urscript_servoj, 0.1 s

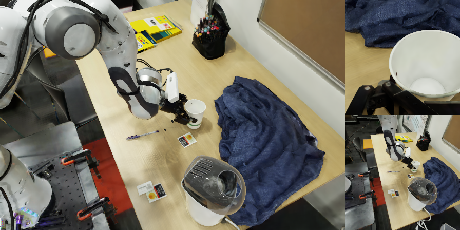R joints 18 47 -3 -111 -126 138 -20, 669 83 68, 78 -35 -52, -42 -91 -1, 82. Camera 261 -475 904, 30 55 -78, 88 -47 0
servoj([0.3098, 0.8164, -0.0475, -1.9424, -2.2026, 2.4151, -0.3499])
rq_move(18)

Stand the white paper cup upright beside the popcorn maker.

servoj([0.3134, 0.6679, -0.0557, -2.0531, -2.1519, 2.4382, -0.4134])
